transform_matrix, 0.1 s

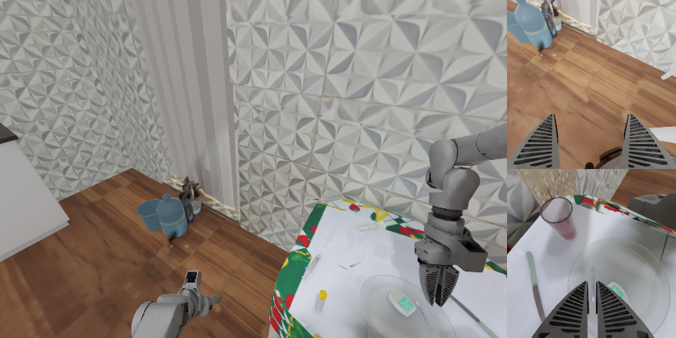R 328 -468 90, -40 -2 -92, 9 99 -6, 13. L 442 218 -152, 51 -2 -86, -1 -100 2, 119. Base. Camera 47 23 692, 84 1 -54, 0 -100 0
right matrix: -0.914 0.090 -0.395 0.328 0.105 0.994 -0.016 -0.468 0.392 -0.057 -0.918 0.090; gripper: 0.013
left matrix: 0.862 -0.010 0.506 0.442 0.002 -1.000 -0.023 0.218 0.506 0.021 -0.862 -0.152; gripper: 0.119
base: 0.000 0.000 0.000

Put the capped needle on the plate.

right matrix: -0.915 0.090 -0.393 0.329 0.105 0.994 -0.016 -0.468 0.389 -0.056 -0.919 0.099; gripper: 0.015
base: 0.000 0.000 -0.001
